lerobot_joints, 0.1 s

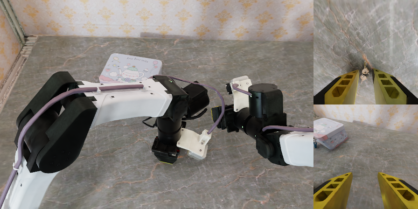R joints 19 88 34 21 -2 -2, 382 -165 87, 78 31 -55, 37 -93 0, 51. L joints -46 127 95 -57 2 53, 276 -15 12, -1 -3 -100, -98 21 0, 26. Camera -98 -19 697, 62 6 -78, 7 -100 -2
{"right_j1.pos": 19.0, "right_j2.pos": 88.1, "right_j3.pos": 34.3, "right_j4.pos": 21.2, "right_j5.pos": -2.3, "right_j6.pos": -1.5, "right_grip.pos": 54, "left_j1.pos": -45.5, "left_j2.pos": 126.6, "left_j3.pos": 94.9, "left_j4.pos": -56.9, "left_j5.pos": 1.6, "left_j6.pos": 53.0, "left_grip.pos": 28}

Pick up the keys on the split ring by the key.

{"right_j1.pos": 19.0, "right_j2.pos": 88.1, "right_j3.pos": 34.3, "right_j4.pos": 21.2, "right_j5.pos": -2.3, "right_j6.pos": -1.5, "right_grip.pos": 54, "left_j1.pos": -45.6, "left_j2.pos": 126.6, "left_j3.pos": 95.5, "left_j4.pos": -57.8, "left_j5.pos": 1.6, "left_j6.pos": 53.1, "left_grip.pos": 28}
